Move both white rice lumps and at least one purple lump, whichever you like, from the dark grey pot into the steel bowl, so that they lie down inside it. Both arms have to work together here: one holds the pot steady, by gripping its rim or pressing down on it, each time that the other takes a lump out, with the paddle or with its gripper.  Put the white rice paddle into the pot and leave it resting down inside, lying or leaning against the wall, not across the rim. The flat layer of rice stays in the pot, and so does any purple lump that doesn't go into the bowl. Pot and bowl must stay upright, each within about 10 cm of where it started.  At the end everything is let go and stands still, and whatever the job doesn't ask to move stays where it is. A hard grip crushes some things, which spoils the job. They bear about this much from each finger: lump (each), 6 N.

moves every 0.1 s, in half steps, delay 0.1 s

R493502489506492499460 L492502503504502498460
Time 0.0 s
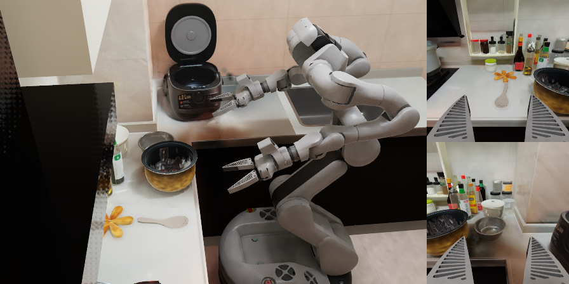C534 R501770713408539492491500600119e660717707 L509768580408537489488499599119e673715597

R486504479512484497460 L483502506509506495460
R473502463520472496460 L473498511513510493460
R466502453525464494468 L464498517515512491475
R459498446529458495478 L454498520519514490484
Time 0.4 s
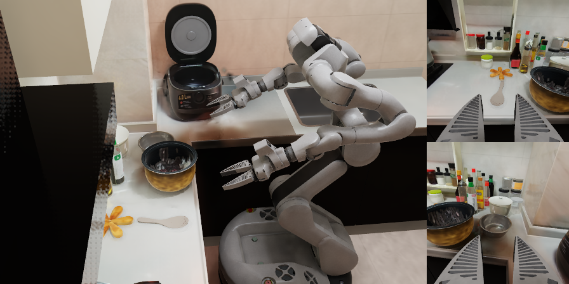C534 R498772709411544484478490597056e656724715 L506770581410543496493493599059e668722595

R456498441533456495500 L446496523521516490500
R454498441533454495500 L437492524523516488500
R453496443533454495500 L435490524523518488500
R453496443535454495500 L431490523525518488500e353580401
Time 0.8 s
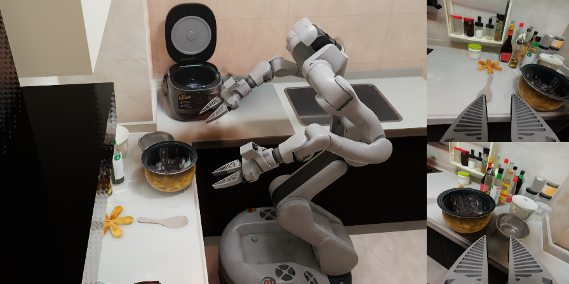C534 R491774698422554468448473581042e636741737 L498773586415551513501477597049e651742587

R451498445535454495500 L432490521525518488500e384518356
R453498443535454495500 L434502514526520484500e396474327
R451496451535456495500 L431504511528522481500e382462330
R446494455534456497500 L425500507530522479500e368454346
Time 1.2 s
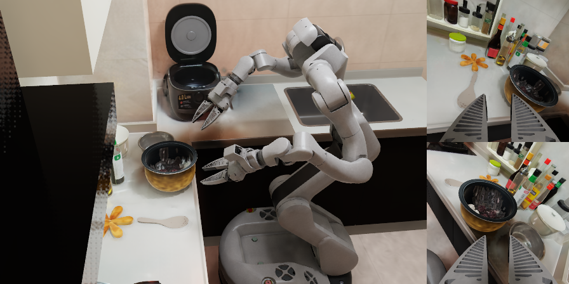C534 R484776686439567458423462552042e599746758 L488773593422553532510460591049e631749568

R442492458534456499500 L421496504528520479500e368448372
R439488462534458499500 L426496495522516482500e383446404
R431478463534458501500e319406506 L434498502521516486500
R426472459534456501500e325412481 L431500511523516488500
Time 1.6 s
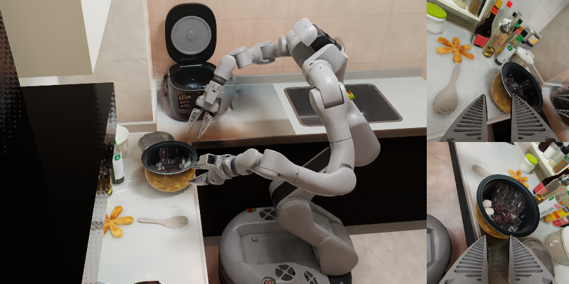C534 R478780675458580458410461517042e563735766 L476775597437555554515440579049e607740546

R418470454538452502500e329416457 L428504517521516488500e392440453
R415468447540448500500e332416435 L425508523517512490500e399438460
R416466439540446500500e337414416 L418512512511506493500
R416466435540444500500e351412401 L428510519508504497500
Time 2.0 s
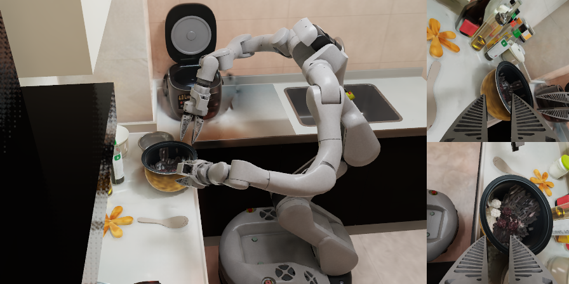C534 R471782666474590465407466482042e538723759 L464780605450552569517427566049e587731539

R420462434536446502500e374416391 L435504524506502501500e434474500
R434464439528456503500 L449506527e452474497
R453480447524464500500 L455504512
R470490459516474498500 L469502511
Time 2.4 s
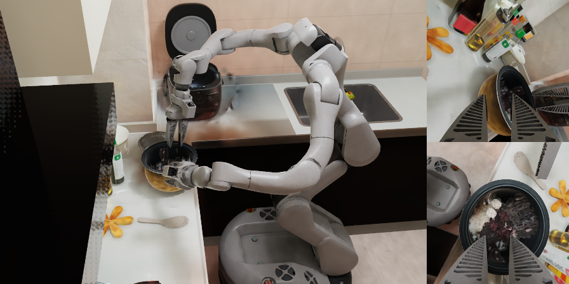C534 R458780655486597482419478445042e516710741 L454783610452550572517425564049e575727539

R475484469510482499500 L477502512
R487490485506492501500 L487500507e486484495
R497492494 L492498501e493482491
L493494491
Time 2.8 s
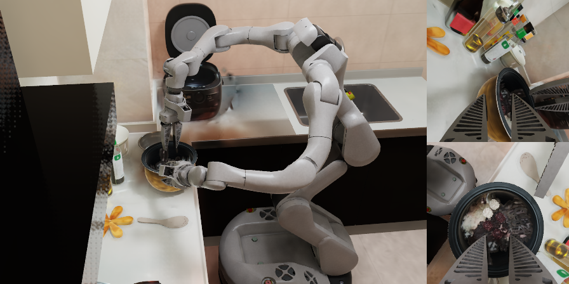C534 R454778650488598487425482436042e510703732 L451785613452550572517425564049e572727539

L496496498
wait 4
R505508494 L493506511
R509516489500498498500 L486514521
R514526479498498496500 L479522530
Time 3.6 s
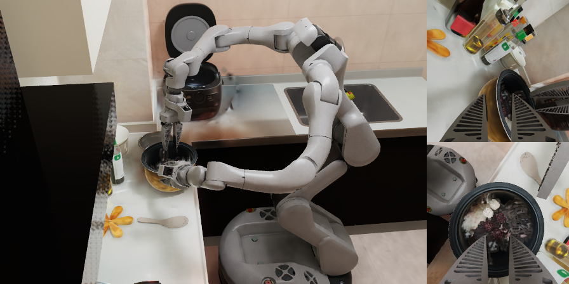C534 R455778650488598487425483436042e510703731 L450785614451549572517425563049e571726539

R517534474499500494500e493486487 L475526534
R523544468499500494500e492484483 L479520528e475498510
R510528463496500498500 L484514521e480494504
R518540460496498496500 L486502501500498500487
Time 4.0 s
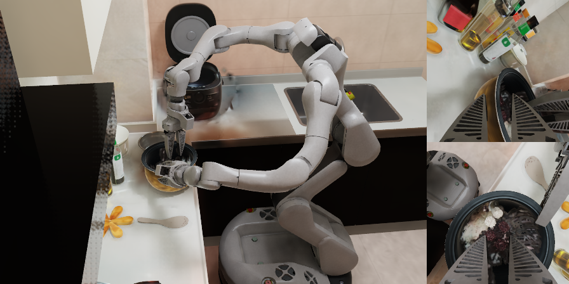C534 R459786645492599487425486436042e509702728 L446790620452549572517424563049e567728542

R526554460497498494500 L494500497500500500487
R528554465497498492500e497504474 L498500500500500500476
R523552470497498492500e496498476 L500502500500500500483
R500530476498498498500 L500504500500500500483
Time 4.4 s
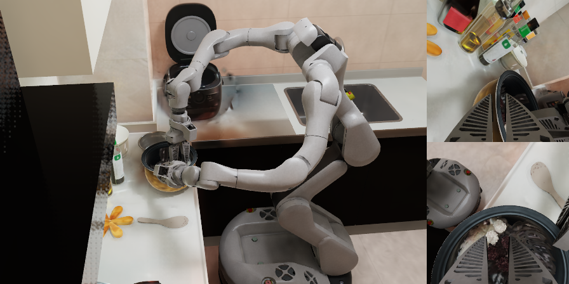C534 R464796639498599485424489435042e509705724 L445790620451549572517424563020e565727542

R504528480498500496500 L500504500500500500491
R507528487
R507524491498498496500e499496492
R505514494e496492496 Le498490496
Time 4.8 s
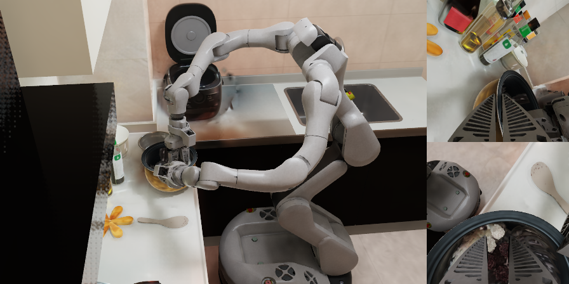C534 R465802636501599484424490435042e509706720 L445790620451549572517424563010e565727542

R491496493 Le498490496
R495496493 L501500494
R497496494
R497496494
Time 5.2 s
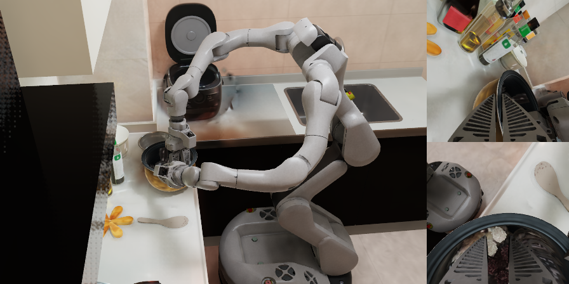C534 R465803636502599484425491435042e508705720 L445790621451549573517424563010e565726542

R497496494
R496498496
R496498496
hold
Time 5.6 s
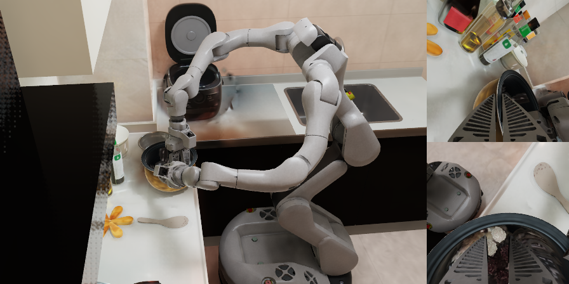C534 R465803635502599484425490435042e508705719 L445790620451549572517424563010e565726541

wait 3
R498514500
R500530498
R504546496
R508556497
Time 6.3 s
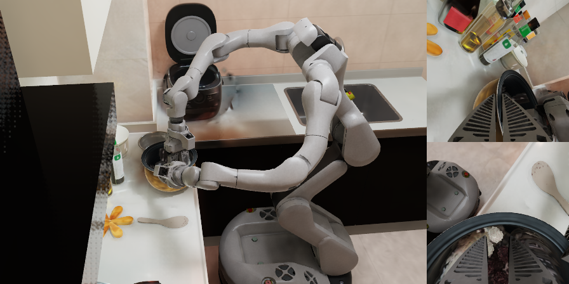C534 R463805634500599483425489435042e509707718 L445790620451549572517424563010e565726541

R510550499
R510538499
R508524501e500500496
R508514505e498494500
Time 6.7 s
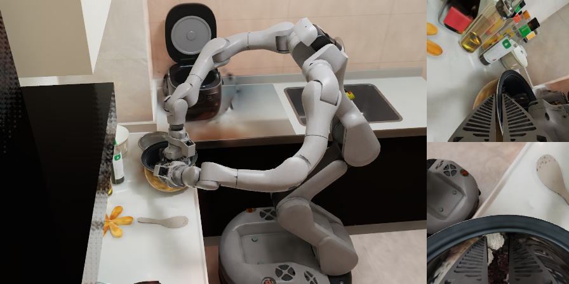C534 R464812633501599483425489435042e510710716 L445790620451549572517424563010e565726541

hold
R502502502
R506504503
R506504505
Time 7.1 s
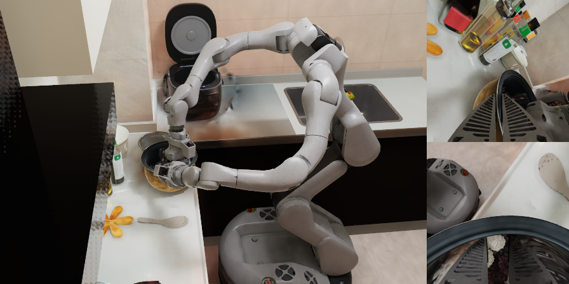C534 R464813633501599483425490435042e510710716 L445790620451549572517424563010e565726541

R504502502
hold
hold
R500500502500502500488
R500500502500502500488
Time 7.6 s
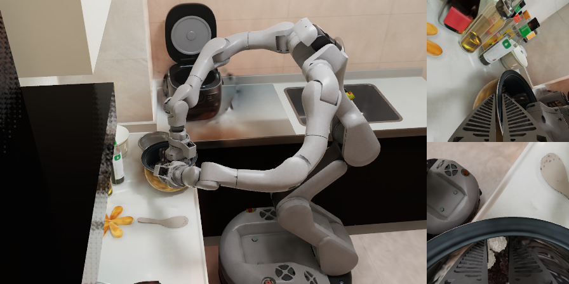C534 R465813633501599483425490435039e510710716 L445790620451549572517424563010e565726541

R500500502500500500495
hold
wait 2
R497478506
R497454512
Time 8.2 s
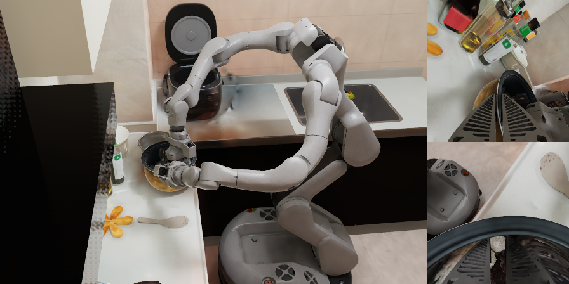C534 R465813634501599483425490435030e509709717 L445790620451549572517424563010e565726541

R480432536500502502500
R462416557499502506500
R450408576501502508500
R448404581501500508500
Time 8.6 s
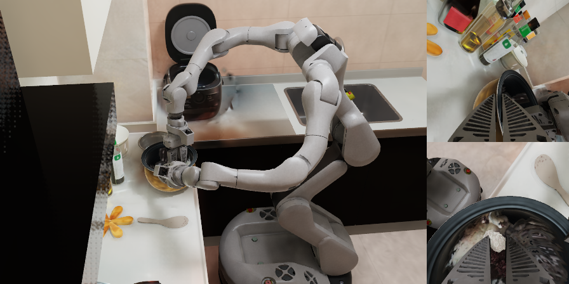C534 R461800642499599484425489435030e509701725 L445790620451549572517424563010e565726541

R443404585501500508500
R441406587501502510500e512434561
R438420594501502512500e518440562
R434432600501500514500
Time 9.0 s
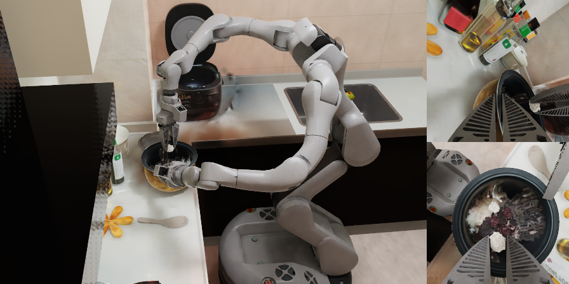C534 R451783660494599485425486435030e510691737 L445790620451549572517424563010e565726541

R433476608503500514500
R439516613503500514500
R443552605503502512500
R450574598503502508500
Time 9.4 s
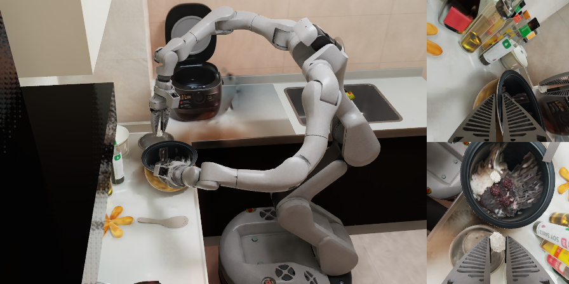C534 R438780681484598487427479435030e515688748 L445790620451549572517424563010e565726541

R462582583502502504500
R469578573502500504500
R479560552
R488544537
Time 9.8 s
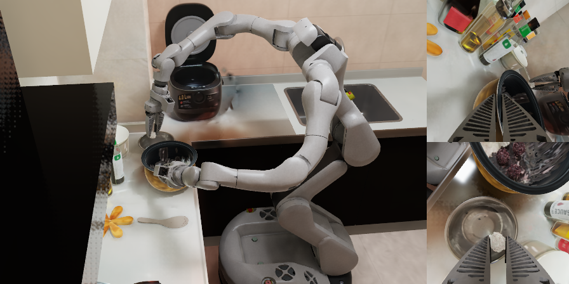C534 R429793696479597488428476435030e518694751 L445790620451549572517424563010e565726541

R494524518
R502514504
R502508498
R502506500
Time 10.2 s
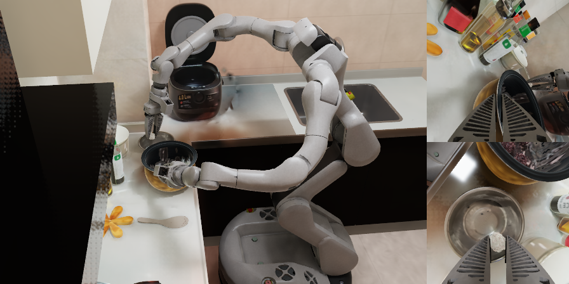C534 R428797700479597488428476435030e518696751 L445790620451549572517424563010e565726541

R502506500
R502506500
hold
hold
hold
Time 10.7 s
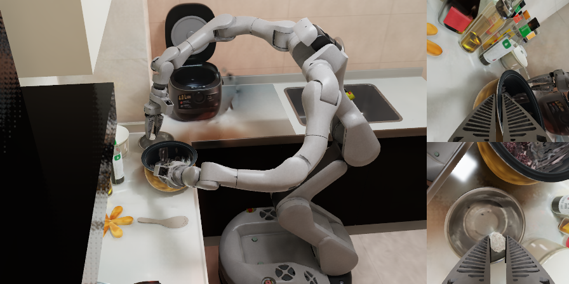C534 R428798700479597488428477435030e518696751 L445790620451549572517424563010e565726541

hold
R498522502
R496542504
R500566502
R502580500
R506570501
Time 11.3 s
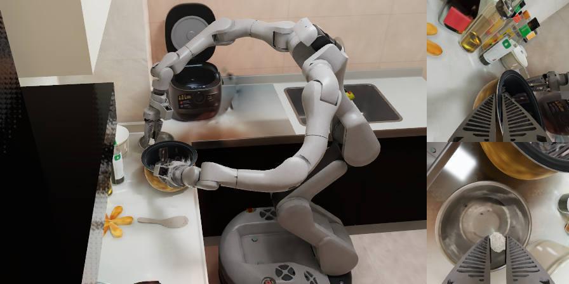C534 R427807700479597488428476435030e517700749 L445790620451549572517424563010e565726541

R506550499
R504526498500500500513
R504510500500500500513e506512503
R502502500500500500508
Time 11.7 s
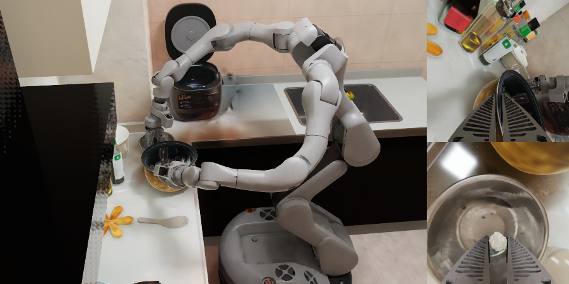C534 R427815700479597488428476434038e517705746 L445790620451549572517424563010e565726541

hold
hold
hold
hold
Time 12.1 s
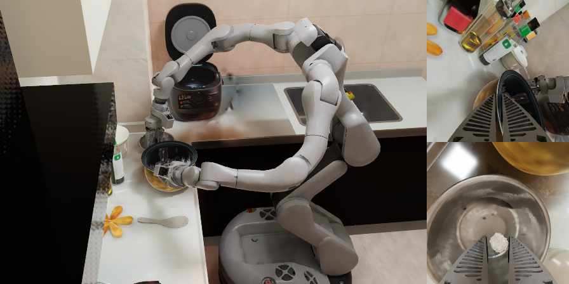C534 R428816700479597488428477434043e518706746 L445790620451549572517424563010e565726541

R498496500
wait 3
R504476500
R510454503
R514422481502494500500
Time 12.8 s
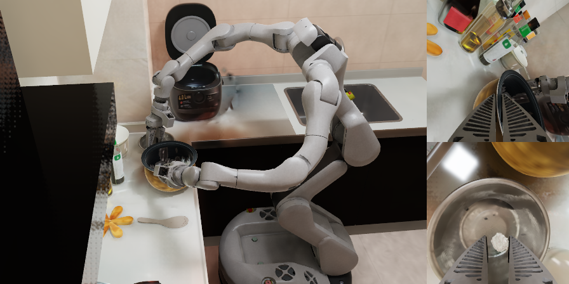C534 R429813700480597488428477434043e518704748 L445790620451549572517424563010e565726541

R520404458502490498500
R524392438502484498500
R529388432504482496500
R538400419506480497500
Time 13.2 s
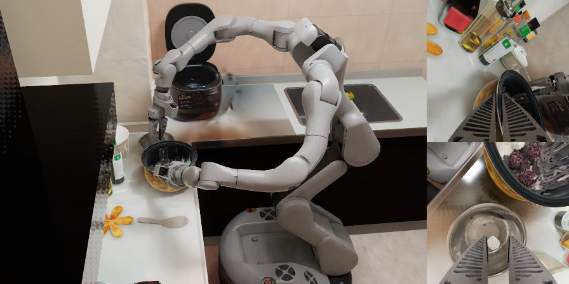C534 R435796692483598490433481428043e517696749 L445790620451549572517424563010e565726541

R543414406506476497500
R555440393507472495500
R561460387507470493500
R568492384509468491500
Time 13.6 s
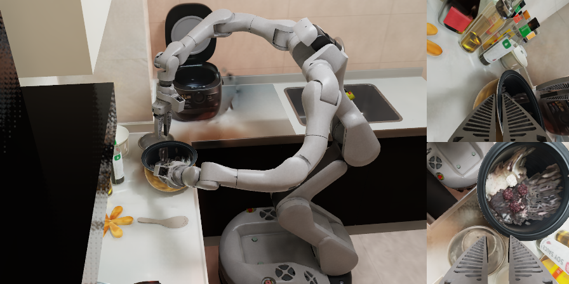C534 R445781674489599492446487417043e512689742 L445790620451549572517424563010e565726541

R567514386509468493500
R567548394509470493500e475500411
R564574406509470491500e481512406
R543580426507476495500
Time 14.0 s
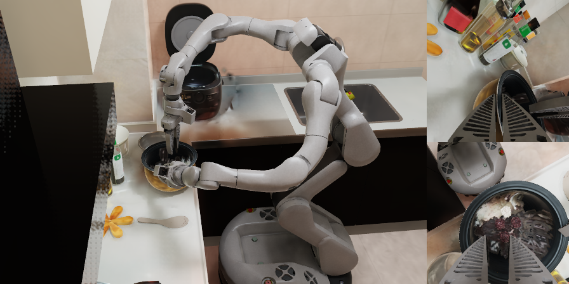C534 R457786652495600497464496407043e507689727 L445790620451549572517424563010e565726541

R538586443505482494500
R529572469505486494500
R522554478502490496500e500514462
R511530489e500498480
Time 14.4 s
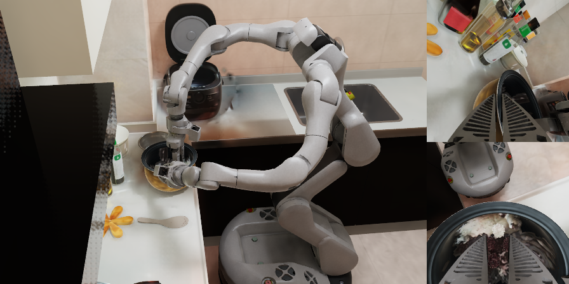C534 R463801643499600500474500403043e506695714 L445790620451549572517424563010e565726541

R501504492
hold
hold
hold
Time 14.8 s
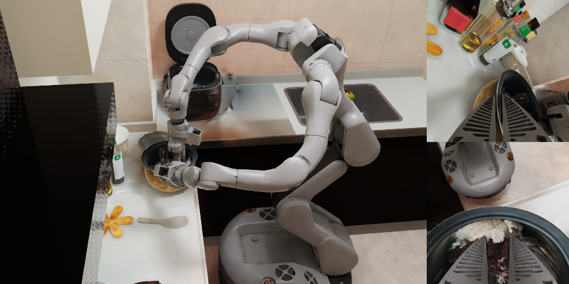C534 R464803642499600500476500403043e506695712 L445790620451549572517424563010e565726541

R500514500
R498530502
R502546504
R504554504
R506546503e504516484
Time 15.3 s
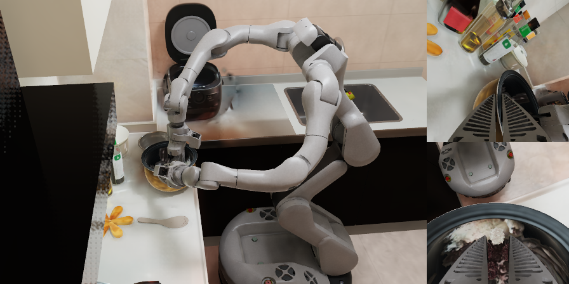C534 R463808642499600500476499403043e506697711 L445790620451549572517424563010e565726541

R506536503e501508486
R502514496
R500504498
R502504500
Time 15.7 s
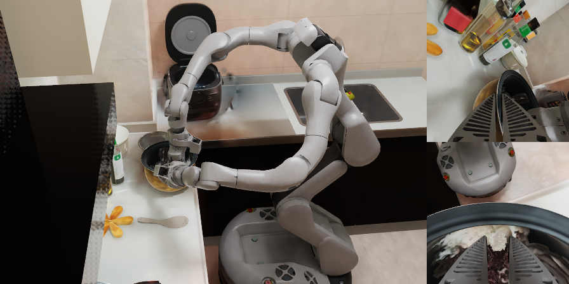C534 R463814642499600500476500403043e507699709 L445790620451549572517424563010e565726541

R504504500
R504504500
R504504500
R504504500
R504502500
hold
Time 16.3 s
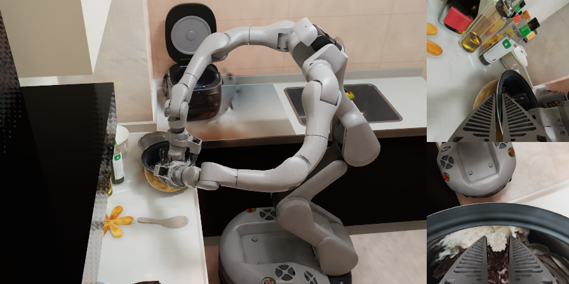C534 R463814642499600500476500403043e507699709 L445790620451549572517424563010e565726541

hold
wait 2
R500500500500500500487
R498500500500500500487
R498500500500500500495
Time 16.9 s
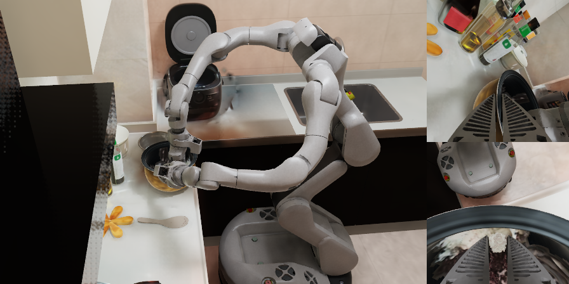C534 R464814642499600500476500403032e507699709 L445790620451549572517424563010e565726541

hold
hold
hold
R500480500
R500458502
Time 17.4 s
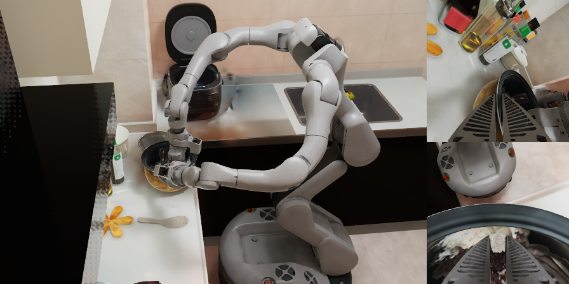C534 R464814642499600500476500403029e507699710 L445790620451549572517424563010e565726541

R484432525500498502500
R470416543500496504500
R460404558502494504500
R457398566502494504500
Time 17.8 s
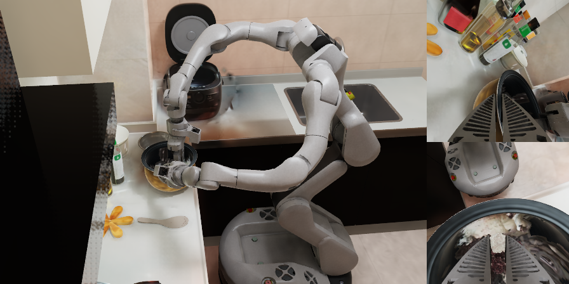C534 R462802648499600501479501402029e506691716 L445790620451549572517424563010e565726541

R455398570499492506500e505424551
R455400574499492506500e509426549
R450408581501490506500
R449420589503488506500
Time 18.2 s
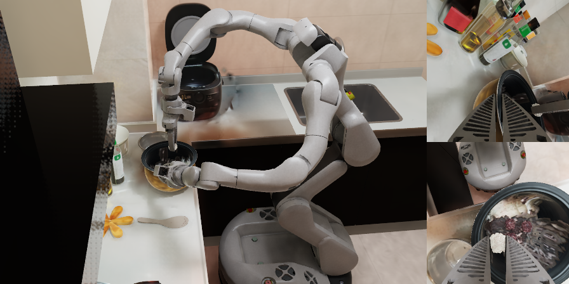C534 R455784662497600501485501401029e507679726 L445790620451549572517424563010e565726541

R446470601503486508500
R445512605503486508500
R455550594501488506500
R464574585502490504500
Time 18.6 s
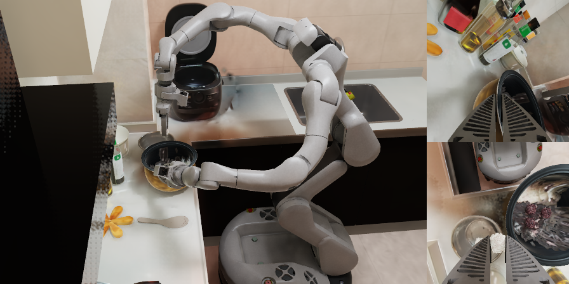C534 R445781681491600503496502400029e509677733 L445790620451549572517424563010e565726541

R475576572502492500500
R480570558502494500500
R486552541
R491538527
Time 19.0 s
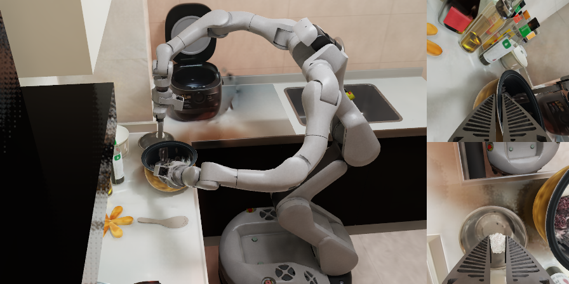C534 R439794694489599503501503400029e509685736 L445790620451549572517424563010e565726541

R494518516
R499508508
R498502504
R498500504
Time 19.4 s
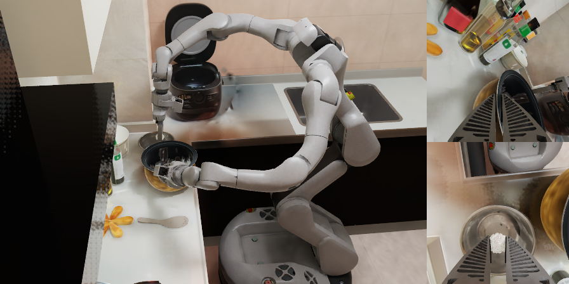C534 R438798696490599503501503400029e509687735 L445790620451549572517424563010e565726541

hold
hold
R500522502
R500546502
R500570500
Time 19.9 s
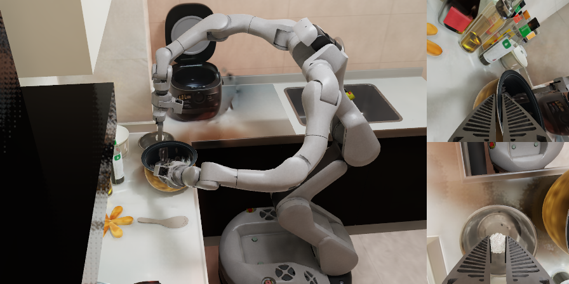C534 R438800696489599503502503400029e509689735 L445790620451549572517424563010e565726541

R500584500
R504570500
R504552500
R500526500500500500514
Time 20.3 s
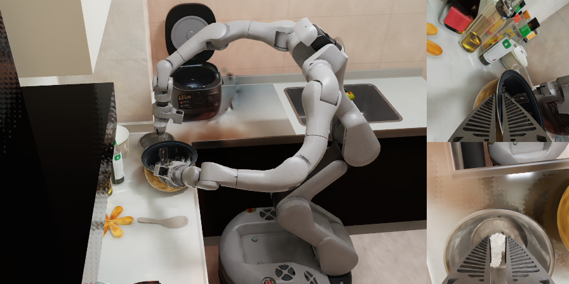C534 R438814697490599503502503400029e509697731 L445790620451549572517424563010e565726541

R500510500500500500514
R498502500500500500508
hold
hold
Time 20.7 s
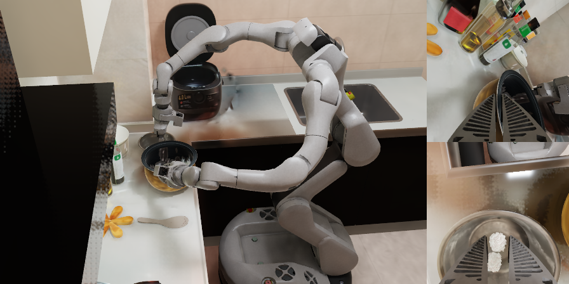C534 R438816697490599503501503400043e509698730 L445790620451549572517424563010e565726541

hold
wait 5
R502478498
R504454496
R502420480498496504500
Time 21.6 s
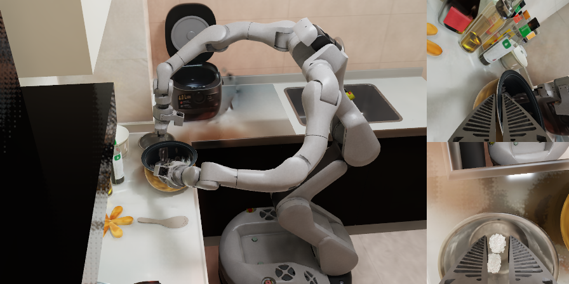C534 R439814696490599504502504400043e509697731 L445790620451549572517424563010e565726541

R502400462497494506500
R503386448495492508500
R502378440495490508500
R505378432495488508500e505448513
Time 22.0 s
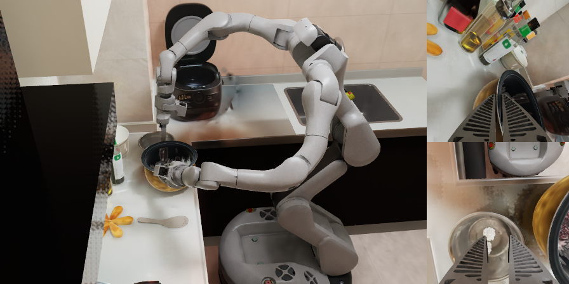C534 R442797689488599502508503400043e509685736 L445790620451549572517424563010e565726541

R509382427495486510500e503456506
R523428414495482510500
R524458396493480511500
R527508390495480510500
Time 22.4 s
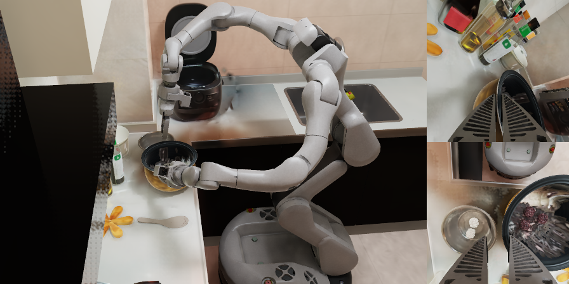C534 R446779672483598497519500402043e509678736 L445790620451549572517424563010e565726541

R527546392495482508500
R532574397495486506500e486558458
R534582401496488504500e488568455
R536584419498490502500
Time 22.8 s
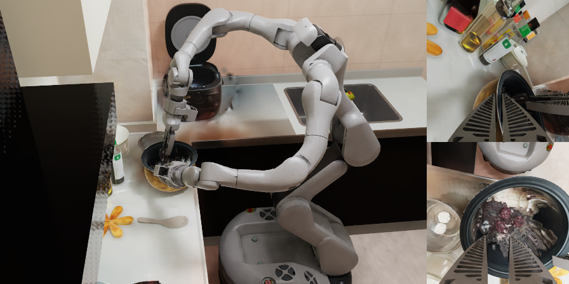C534 R450788652477597492530499405043e507683729 L445790620451549572517424563010e565726541

R530572425496492502500
R518548443496494502500
R512532461
R504514478
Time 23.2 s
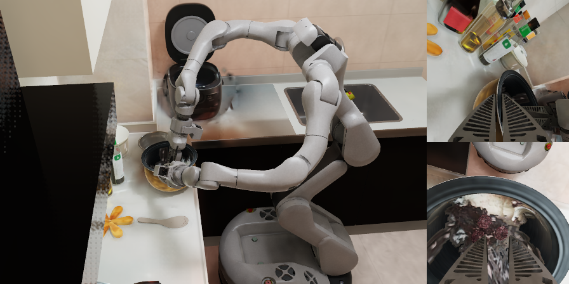C534 R455801640476597489536498407043e506692721 L445790620451549572517424563010e565726541

R501504490
R498498496
R498498496
R498498496
